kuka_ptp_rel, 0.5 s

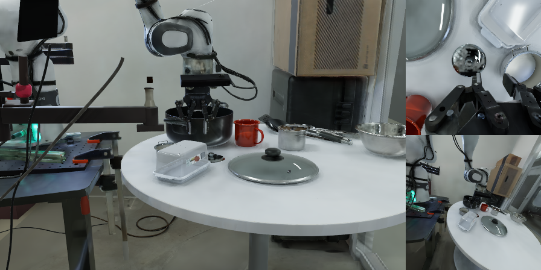R joints -26 17 19 -143 -16 159 -82, 460 -31 89, -1 -1 -100, -100 -2 1, 38. Camera 341 -1095 346, 12 96 -25, 99 -13 0

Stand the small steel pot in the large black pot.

PTP_REL {A1 -0.44, A2 -5.64, A3 0.18, A4 -11.43, A5 1.12, A6 6.76, A7 -0.42}
GRIP(37.3)
